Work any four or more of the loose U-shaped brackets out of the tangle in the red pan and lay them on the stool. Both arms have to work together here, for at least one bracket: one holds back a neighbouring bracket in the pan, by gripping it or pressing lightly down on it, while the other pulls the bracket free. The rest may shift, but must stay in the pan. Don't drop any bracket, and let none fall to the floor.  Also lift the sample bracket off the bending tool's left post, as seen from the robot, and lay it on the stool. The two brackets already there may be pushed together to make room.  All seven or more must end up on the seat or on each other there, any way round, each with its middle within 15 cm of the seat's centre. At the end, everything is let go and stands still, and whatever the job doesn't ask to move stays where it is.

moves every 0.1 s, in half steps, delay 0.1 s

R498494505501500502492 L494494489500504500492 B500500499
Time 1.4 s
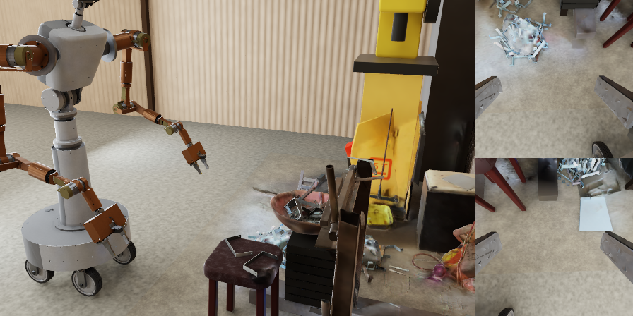C520 R390718610547586482464501407084e276642649 L454722822548586479464498407084e343639869 E500546

R493486511501500502493 L488484475497506499491
R489472521501504504490 L479468455497512499487
R485462529502504506492 L467458440497518499489e500492528
R480452538503504507490 L458448422497526499486e504492533
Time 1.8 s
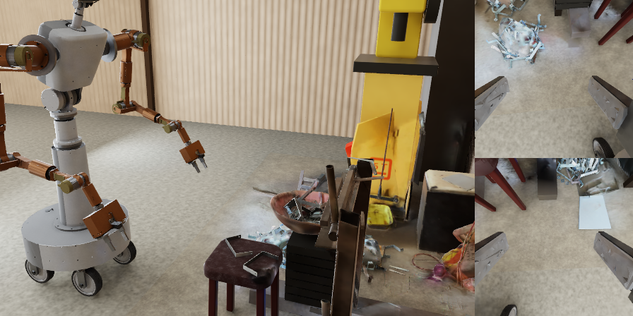C520 R389713613545587482462500408072e276642651 L451717815546585476457498410070e343638870 E500546

R475444542505506509492 L453442415497528499488
R477440545505508509489 L454436413497528497486
R477440545503508507491 L449436410497530497489e512498515
R477442545503506507490 L448438408496528500486e522500513
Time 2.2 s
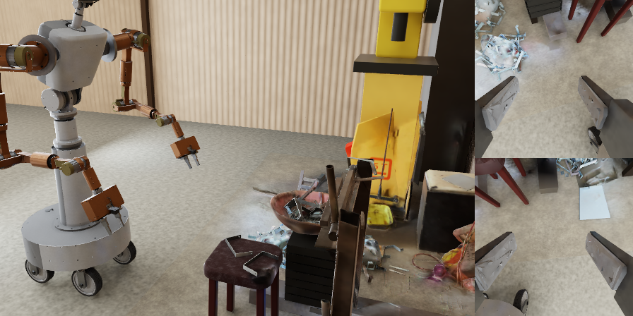C520 R384701621539590482456501410057e275641658 L441705798542584466439499421051e344638874 E500546

R475442546505506509492 L451438411497528499488
R477440545505506509490 L451436410497530497486
R477442545503506507492e507500506 L452434407495530498489
R478440545503506507489e507502497 L451436410496528500486
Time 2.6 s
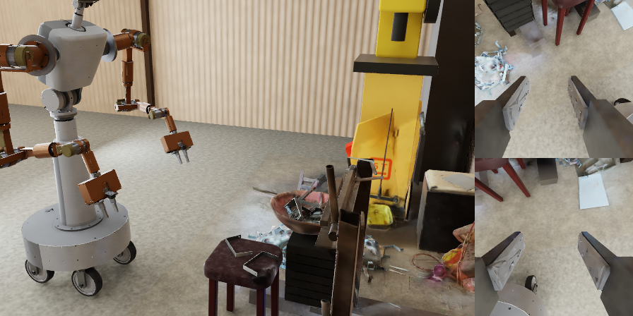C520 R378689631532593483451501413043e276641665 L430693780534584458423499436032e348638873 E500546

R477440547505506509491 L450434408497528499488
R478440543505506509490 L450434408497530497486e549512466
R477440545505506509492e523504500 L449434406495530498489e556512462
R479440546503506507490e525504488 L451434410496530500487
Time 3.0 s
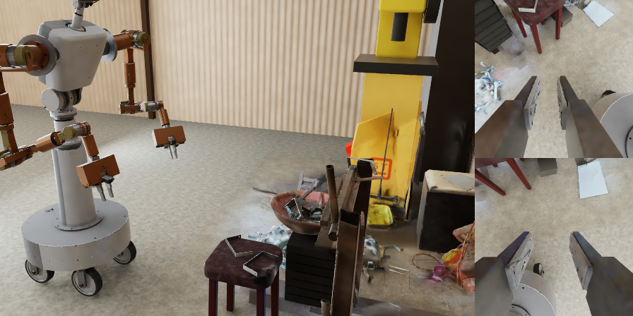C520 R372677640525596486446501416029e280641667 L420680762525583450411499454013e357640867 E500546

R478440543503506507492 L453432409497530499489
R480448538503504507500 L458440418497526497500
R483454534502504506500 L461446425495522498500
R490468525501504504500e525504476 L472462449498516501500e542500465
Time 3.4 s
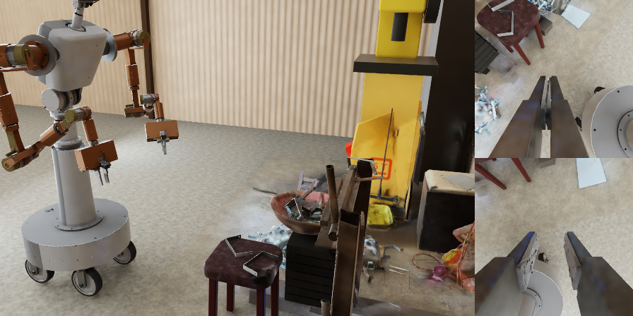C520 R368665648519597486442500418021e286642667 L412668746517582446404501472000e367642856 E500546

R494480517e517506461 L480472465498510501500e539498479
R497490503 L491484482
L495494491
L494498496
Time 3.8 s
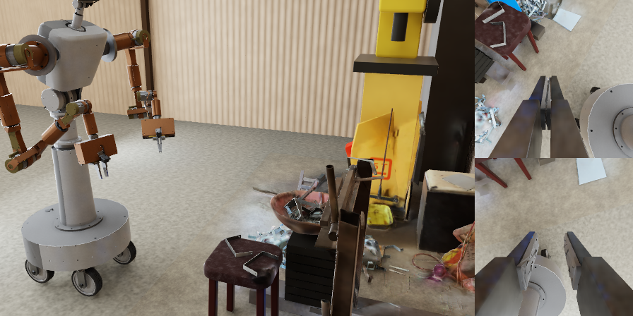C520 R367661652518598487441500419021e289643664 L409664740513582444402501478000e372642851 E500547

L494496496
L496496495
L496496495
L497498499
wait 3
E500572
E500572
E500530
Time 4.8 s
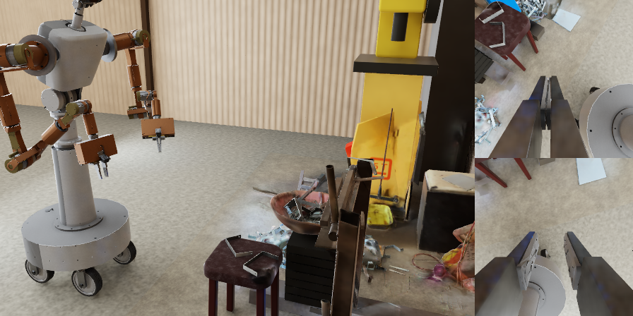C520 R367661652518598487441500419021e289643664 L408664740513582444402501478000e372642851 E500555

hold
hold
B505501501
B510502503
B515503504
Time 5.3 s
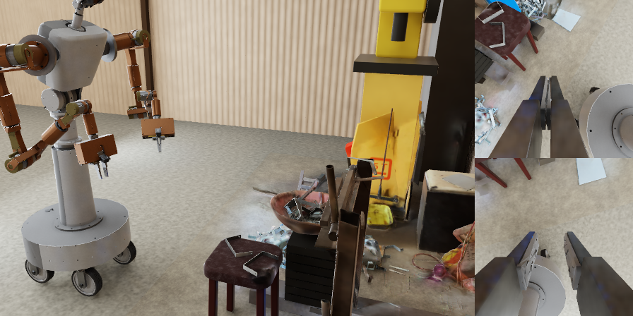C520 R367661652518598487441500419021e289643664 L408664739513582444402501478000e372642851 E500560

B518503504
B519504505
B519504506
B519504506
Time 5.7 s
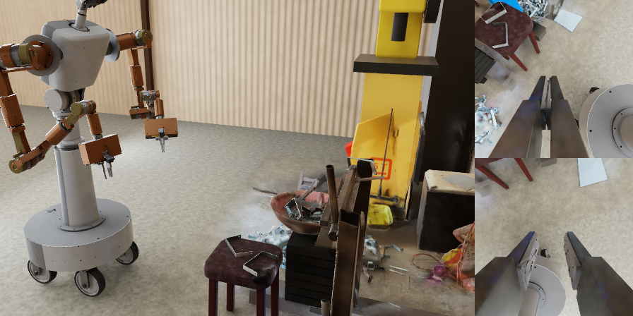C520 R372661651518598487442500419021e294643663 L413664739513582444403501478000e376642851 E500560

B519504506
B519504506
B519504505
B519504506
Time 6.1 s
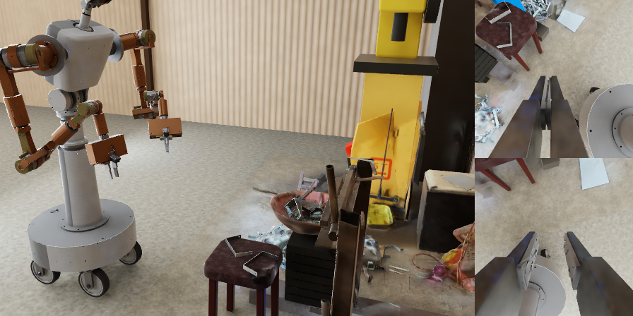C520 R378661651518598487442500418021e300643662 L418664740514582444403501477000e380642851 E500560

B519504506
B519504505
B519505505
B519505506
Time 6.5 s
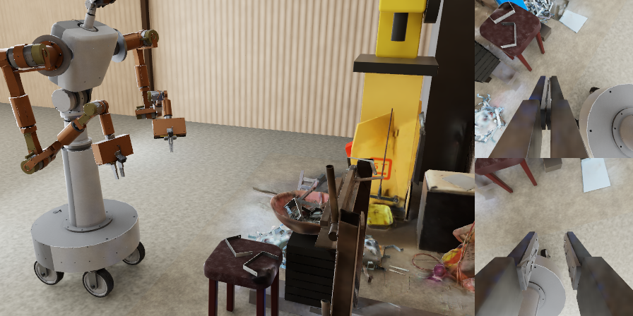C520 R384661651518598488443500418021e306643662 L423664740515582444403501476000e384642851 E500560

B519505506
B519504506
B519504506
B519504506
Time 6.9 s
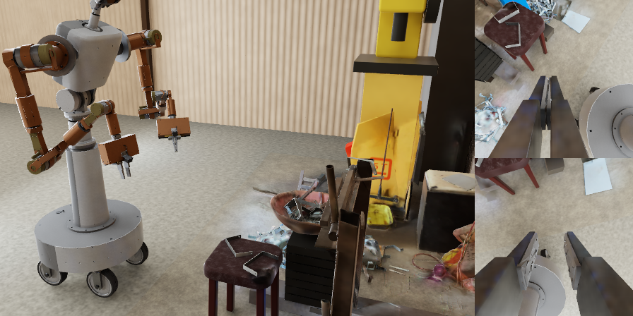C520 R390661652518598488444500417021e312643661 L428664741515582444403501475000e387642851 E500560

B519504506
B519504506
B519504505
B519504505
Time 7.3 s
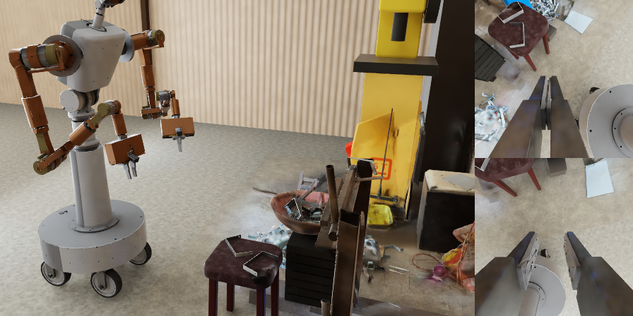C520 R396661652518598488445500416021e318643660 L433664742516582445404501473000e391642851 E500560

B519504506
B519504506
B519504506
B519504506
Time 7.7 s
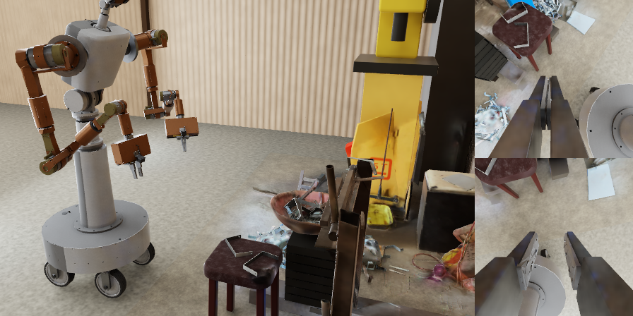C520 R402661652518598488446500416021e324643660 L438664742516582445404501472000e395642852 E500560

B519504506
B519504506
B519504505
B519504505
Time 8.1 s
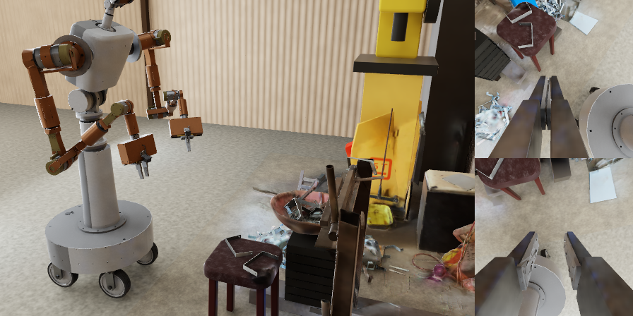C520 R409661653518598488447500415020e330643659 L443664743517582445404501471000e399642852 E500560

B519504506
B519505506
B519505506
B519505506
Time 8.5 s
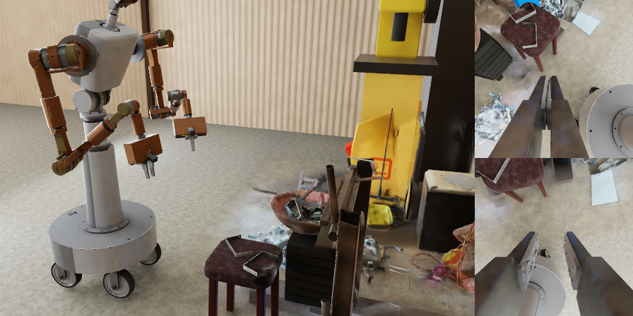C520 R415661653519598489448500415020e336643659 L449664744518582445405501470000e403642852 E500560

B519504506
B519504506
B519504505
B519504505
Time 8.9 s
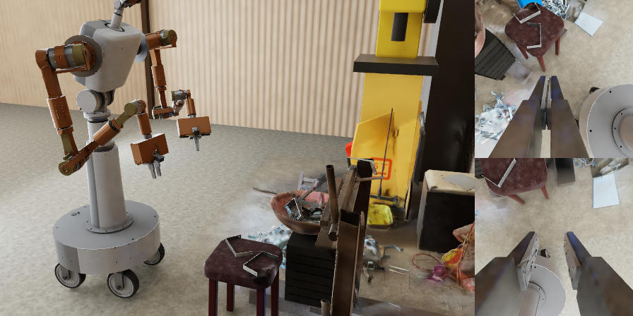C520 R421661654519598489449500414020e342643659 L454664745518582445405501469000e407642853 E500560

B519504506
B519504506
B519504506
B519504506
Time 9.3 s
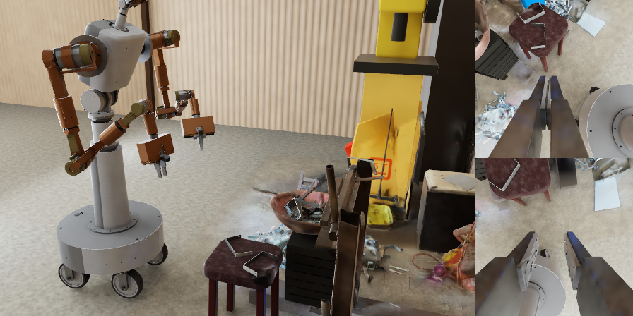C520 R427661654519598489450500413020e348643658 L459664746519582445405501468000e411642853 E500560

B519504505
B519504505
B519504506
B519504506
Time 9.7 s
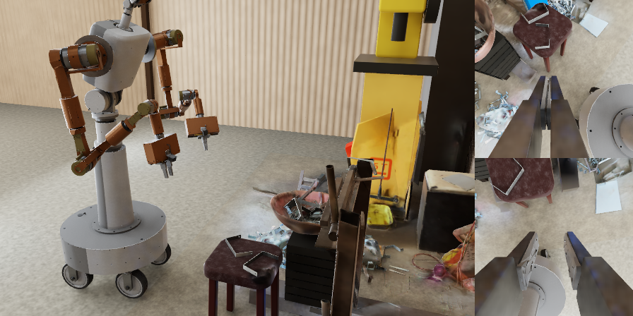C520 R433661655519598489451500413020e354643658 L464664747519582446406501467000e415642854 E500560

B519504506
B519504506
B519504506
B519504506
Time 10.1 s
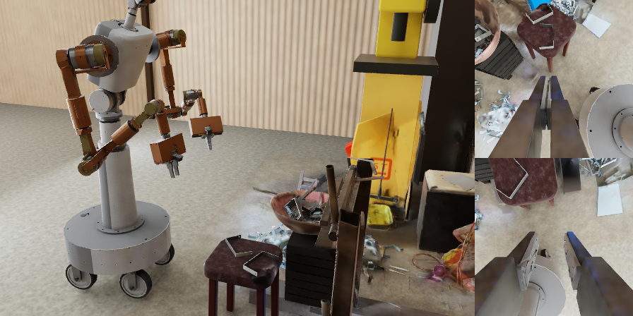C520 R439661655519598489452500412020e360643658 L469664748520582446406501466000e419642854 E500560

B519504505
B519504505
B519504505
B519504506
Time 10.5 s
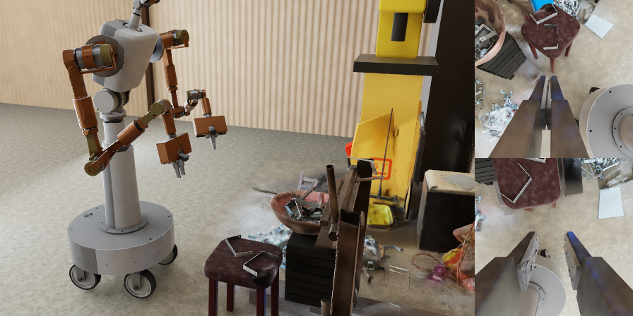C520 R445661656519598490453500412020e366643658 L474664749521582446406501465000e423642855 E500560

B519504506
B519504506
B519504506
B519504506
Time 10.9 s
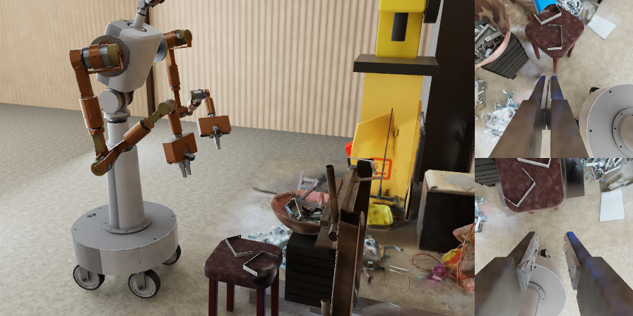C520 R451661657519598490454500411020e372643658 L479664750521582446407501464000e426642855 E500560

B519504506
B519504506
B519504506
B519504505
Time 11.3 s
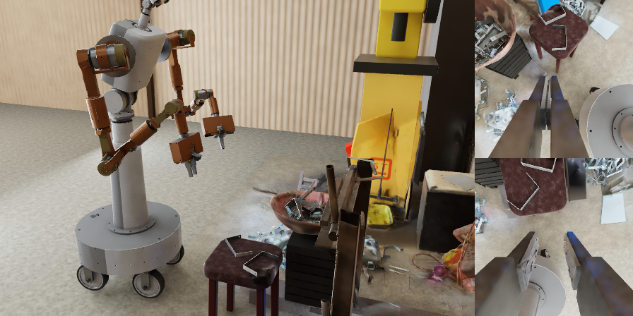C520 R457661658519598490455500411020e378643658 L484664751522582447407501463000e430642856 E500560

B519504505
B519504506
B519504506
B519504506
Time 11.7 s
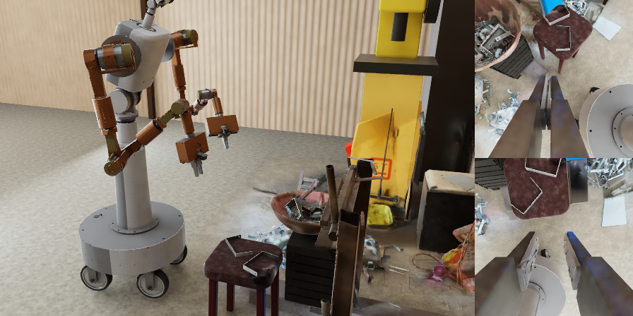C520 R463661659520598490456500410020e384643658 L489664753522582447407501462000e434642857 E500560

B519504506
B519504505
B519504505
B519504506
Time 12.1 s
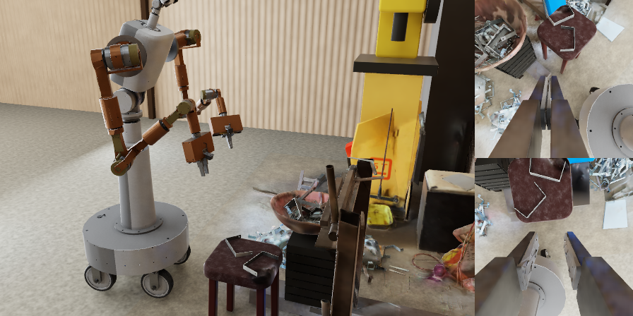C520 R469661660520598490457500410020e390643658 L494664754523582447408501461000e438642857 E500560

B519504506
B519504506
B519504506
B519504506
